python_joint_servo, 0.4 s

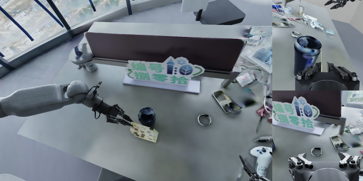R joints 83 -74 -85 116 4 -28 -80, 289 -457 221, 76 30 -58, 38 -93 2, 89. L joints 18 -39 49 -96 -46 9 45, 312 -21 129, -16 -89 -43, -96 3 29, 18. Camera 192 -167 704, 45 26 -86, 27 -95 -15
right.servo_j([1.445, -1.297, -1.475, 2.033, 0.064, -0.495, -1.391])
right.gripper.move(0.089)
left.servo_j([0.317, -0.684, 0.858, -1.668, -0.811, 0.152, 0.792])
left.gripper.move(0.018)

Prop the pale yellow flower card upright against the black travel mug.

left.servo_j([0.273, -0.555, 0.820, -1.708, -0.856, 0.143, 0.895])
